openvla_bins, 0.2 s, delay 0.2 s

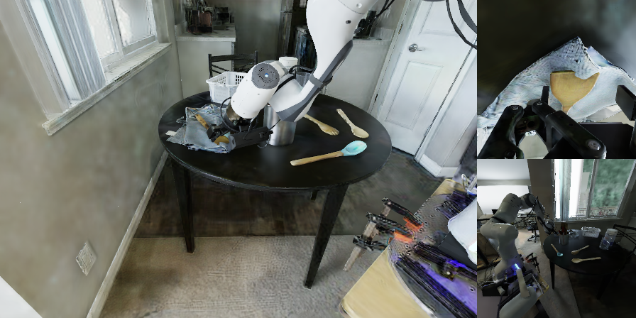R -59 -80 844, -36 35 87, -85 25 -46, 77. Camera 462, 2 -83 -56

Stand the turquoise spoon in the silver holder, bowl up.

169 124 104 97 150 138 223
